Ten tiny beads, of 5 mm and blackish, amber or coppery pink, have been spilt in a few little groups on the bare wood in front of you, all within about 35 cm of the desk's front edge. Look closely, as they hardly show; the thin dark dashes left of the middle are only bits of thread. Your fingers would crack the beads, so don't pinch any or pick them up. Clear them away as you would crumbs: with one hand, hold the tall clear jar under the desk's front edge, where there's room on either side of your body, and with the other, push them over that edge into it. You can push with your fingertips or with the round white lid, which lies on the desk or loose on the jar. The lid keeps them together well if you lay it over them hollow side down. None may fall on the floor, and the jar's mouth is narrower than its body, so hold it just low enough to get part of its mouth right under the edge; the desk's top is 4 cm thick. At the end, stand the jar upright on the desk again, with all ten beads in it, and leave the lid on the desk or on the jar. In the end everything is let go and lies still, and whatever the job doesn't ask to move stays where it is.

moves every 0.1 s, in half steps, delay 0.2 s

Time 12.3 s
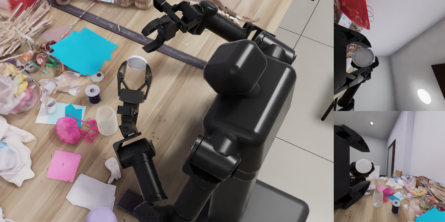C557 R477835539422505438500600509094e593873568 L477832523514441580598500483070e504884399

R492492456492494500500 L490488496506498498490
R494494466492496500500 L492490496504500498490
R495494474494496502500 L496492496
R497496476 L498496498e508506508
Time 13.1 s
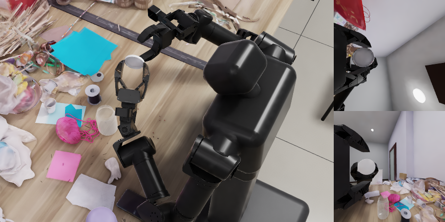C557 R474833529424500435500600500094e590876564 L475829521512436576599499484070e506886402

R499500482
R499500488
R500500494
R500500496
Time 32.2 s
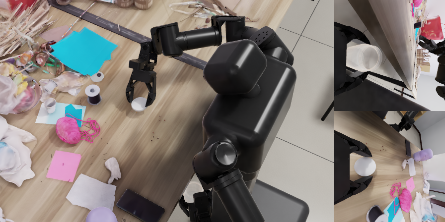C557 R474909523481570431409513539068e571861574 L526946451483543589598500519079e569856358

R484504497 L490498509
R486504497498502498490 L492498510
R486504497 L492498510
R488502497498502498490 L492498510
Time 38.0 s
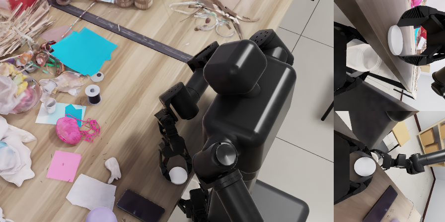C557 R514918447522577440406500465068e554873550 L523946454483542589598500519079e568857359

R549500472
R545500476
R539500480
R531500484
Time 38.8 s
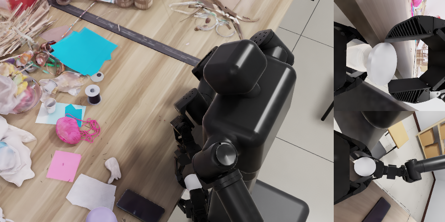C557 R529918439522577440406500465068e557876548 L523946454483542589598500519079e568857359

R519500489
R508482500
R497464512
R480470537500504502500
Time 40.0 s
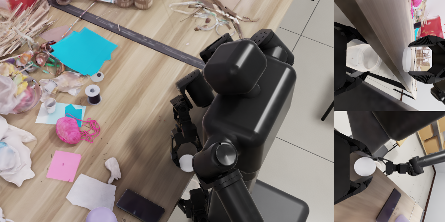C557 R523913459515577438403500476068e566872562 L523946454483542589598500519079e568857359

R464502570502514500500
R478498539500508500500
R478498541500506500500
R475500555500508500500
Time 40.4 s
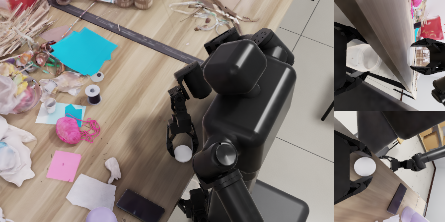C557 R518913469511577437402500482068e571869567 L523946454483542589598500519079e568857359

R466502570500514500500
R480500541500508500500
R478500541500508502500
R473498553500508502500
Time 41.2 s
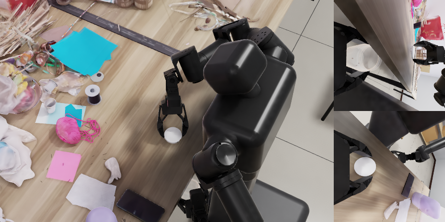C557 R508913489503577436400500495068e579864574 L523946454483542589598500519079e568857359

R466502570502512500500
R480498543500506500500e512500503
R478498543500508500500e512502501
R473500553498510500500
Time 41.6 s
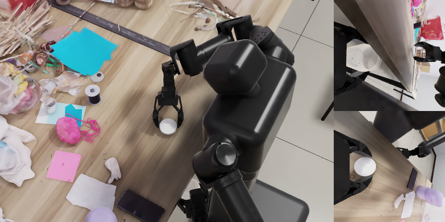C557 R504913500500577436400500501068e581862576 L523946454483542589598500519079e568857359

R471502567500512500500
R480516545500508500500
R489530523
R496524508
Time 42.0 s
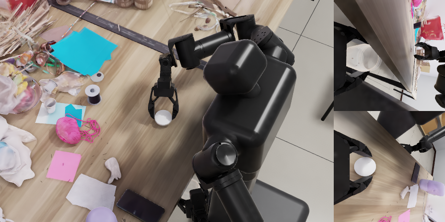C557 R499914510495577436400500507068e583862577 L523946454483542589598500519079e568857359

R500514502
R501504476500496502500
R504502452500492502500
R509500432500488500500
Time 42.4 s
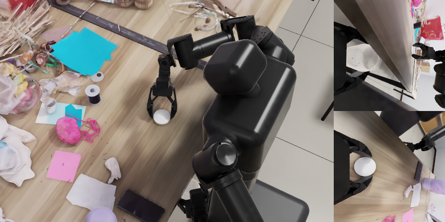C557 R498918512495577436400500508068e583863576 L523946454483542589598500519079e568857359

R510500428500486500500
R509500438500488500500
R507500438500488500500
R507498432500488500500
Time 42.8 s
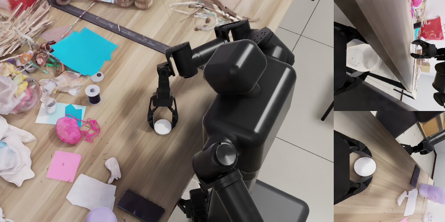C557 R499918499499577436400499500068e578866573 L523946454483542589598500519079e568857359

R509498438500488498500
R509500442500488498500
R505500436500488500500e470520466
R507500440500488500500e474518467
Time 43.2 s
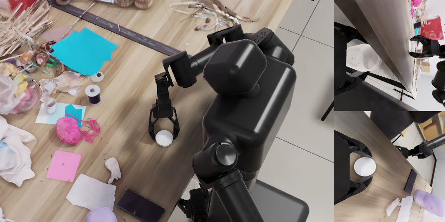C557 R501918486505577436400500492068e572869568 L523946454483542589598500519079e568857359

R509500438498488500500
R507502434500488500500
R507500440500488500500
R509500440500488500500
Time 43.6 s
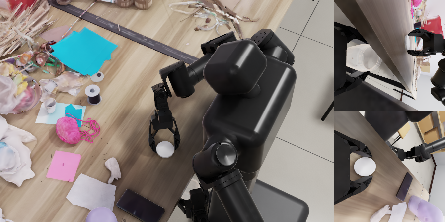C557 R502918473510577436401500484068e566872561 L523946454483542589598500519079e568857359

R509500436502486500500
R511500442500488500500
R518500455500488500500
R524502461500486500500
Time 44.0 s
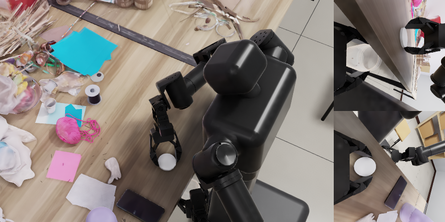C557 R504918460516577438403499475068e559873554 L523946454483542589598500519079e568857359

R526500461500486500500
R519500471502490500500
R513500481500494500500
R513500489
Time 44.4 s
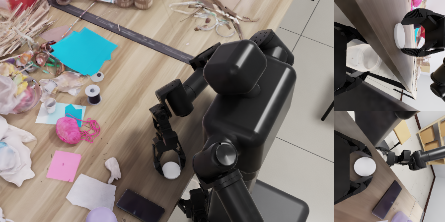C557 R508918452521577439406500467068e556874550 L523946454483542589598500519079e568857359

R516500491
R517500489
R514500491e496496502
R512500491e494496502
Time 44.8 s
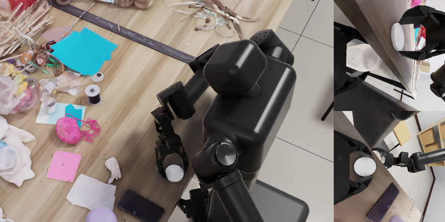C557 R511918449522577440406499465068e556874549 L523946454483542589598500519079e568857359

R510500495
R510500493
R506500496
R504500498
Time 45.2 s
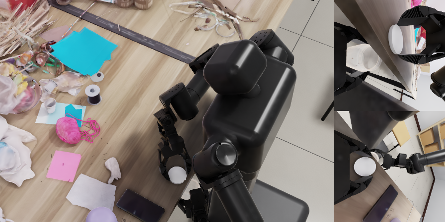C557 R514918448522576440406500465068e556874549 L523946454483542589598500519079e568857359

hold
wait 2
R516502491
R535502480
R549500472
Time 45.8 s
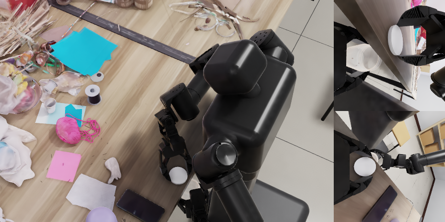C557 R514918447522577440406499465068e556875549 L523946454483542589598500519079e568857359

R549500474
R543500478
R537500480
R531500484
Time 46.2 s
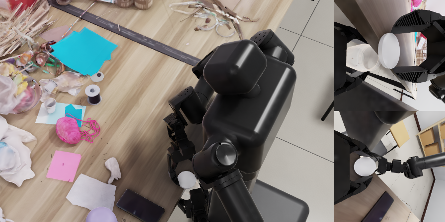C557 R523918442522577440406499465068e558877548 L523946454483542589598500519079e568857359

R527500485
R523500487
R523500487
R521500487
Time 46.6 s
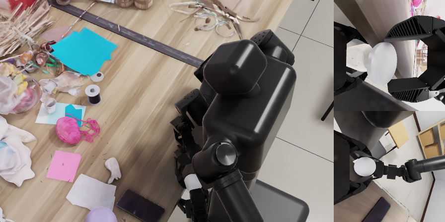C557 R528918439522577440406499465068e560878547 L523946454483542589598500519079e568857359

R521500489
R506486496
R494470504
R482472533 L510500491
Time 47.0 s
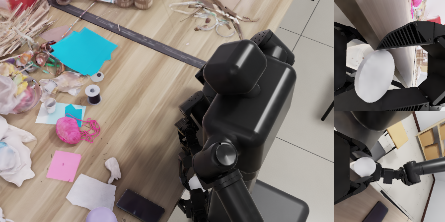C557 R532918438522577440406500465068e561879546 L523946454483542589598500519079e568857359

R479484559500504500500 L521500481
R481494557 L523504479
R487492555500504502500 L525498473
R487494563 L532492468
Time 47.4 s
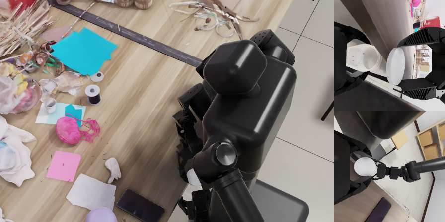C557 R530914445522577440406501466068e562877551 L526945453483542589598500519079e569856358

R484498569500506500500 L538494462
R483496567500506500500 L521468473
R485496567500504500500 L507442484
R485498567500504502500 L498424494
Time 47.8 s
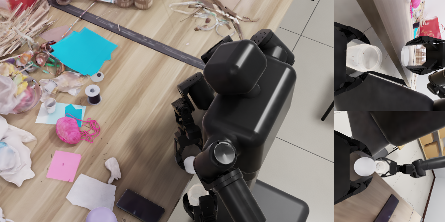C557 R527914458520577439405500469068e568874560 L532943447483542589598500519079e571851357

R490498544 L500452496
R492498542500504500500 L498452496
R491498554500504500500 L496440494
R484500569500506500500 L498426494
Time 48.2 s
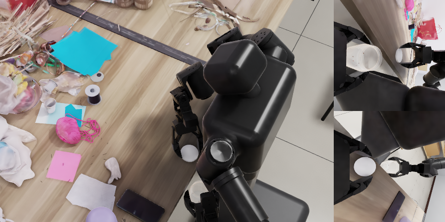C557 R525913469518577438404500472068e575870568 L532931445483542589598500519079e572840352

R490498546 L500452494
R490500546500504500500 L500452494
R491498554 L496438494
R484500569502506500500 L498426494
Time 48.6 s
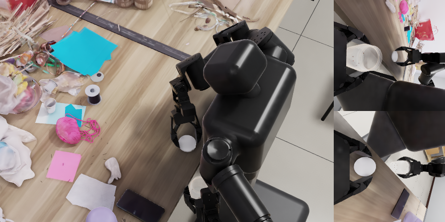C557 R523913480516576438403500475068e580866573 L531920444482542589598500519079e572829350

R488498545 L500452494e512454505
R490502540 L490454501e512462507
R492504544500502500500 L476442509
R487508551 L477438511
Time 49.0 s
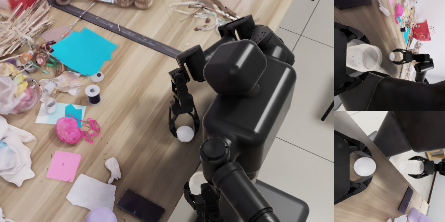C557 R521913490515577438403500477068e585863576 L530908443483542589598500519079e573818350

R493510528 L465468522
R497516510 L448492535
R500518502 L440494545
R500512500 L460494532
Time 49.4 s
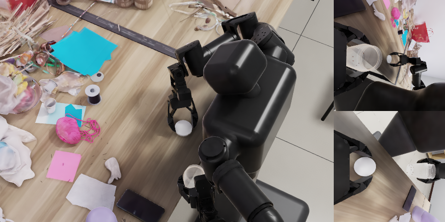C557 R520915498514577438402500479068e587861578 L524900447482543588598499520079e572813349

R500504498498502500522 L460496532
R500500498498502500522 L448500537
R500500498500500500518 L440494547e468570492
R498498500500500500508 L458494534e480550499
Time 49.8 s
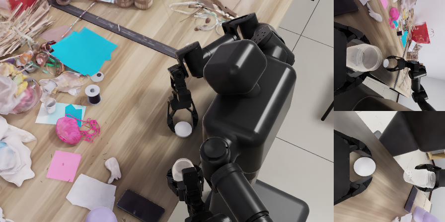C557 R520918497513577437402500479077e587861578 L514901453483543588598499520079e567822347

L460498534
L450510538
L465504528
R498484506 L488512509
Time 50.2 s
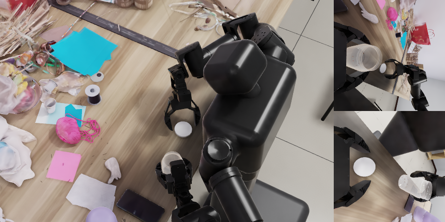C557 R520918497514577437402500479091e587861578 L505901461483543589598499520079e561832346

R497470510 L498526502
R495460516 L498520500
R495460516 L498506502
R493464516 L500500502
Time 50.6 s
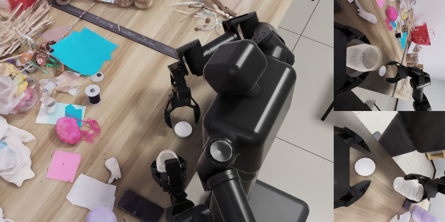C557 R520914498514576437402501479091e587860579 L502904463483542589598499520079e556838346

R495472512
R497478510e504500500
R500486506e504502498
R500490502
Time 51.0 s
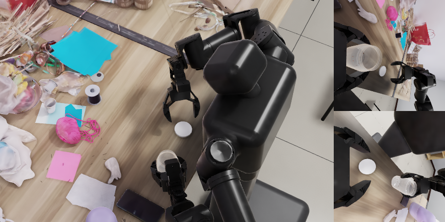C557 R519907501514576437402500479091e587858580 L501905463483542589598499519079e556839346

R500490504
R498486506
R498486506
R500486506
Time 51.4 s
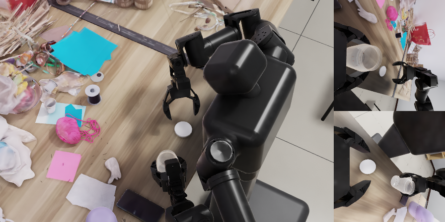C557 R519904502514576437402500479091e588858580 L502905463483542589598500519079e556839346

R500490506
R498496504
hold
hold
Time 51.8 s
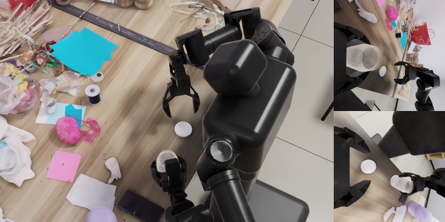C557 R519902503514576437402500479091e588857581 L502905463483542589598500519079e556839346

hold
L500500500500502500516
L500500500500502500516
L498498498500500500514
L500498498500500500507
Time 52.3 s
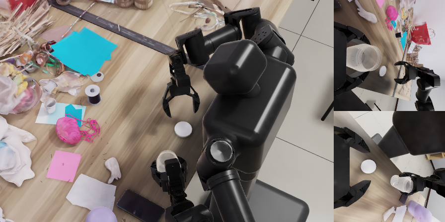C557 R519902503514576437402500479091e588857581 L502905463483542589598500519083e556839346

L500500500
hold
hold
hold
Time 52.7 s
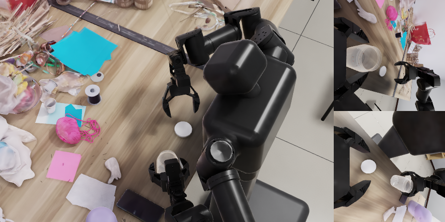C557 R519902503514576437402500479091e588857581 L501905463483542589598500519095e556838346

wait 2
L503494490
L505488480
L508476458
L511466442
L511466434
L511466434
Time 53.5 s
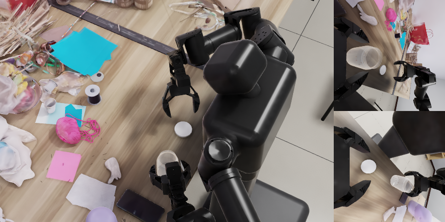C557 R519902503514576437402500479091e588857581 L503901457484542589598500518095e560832346

L509474450
L506486466
L503494482
L500500492
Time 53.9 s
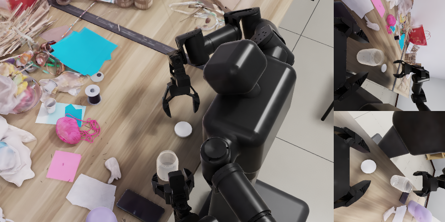C557 R519902503514576437402500479091e588857581 L505894447483542589598500518095e568821347

hold
hold
hold
hold
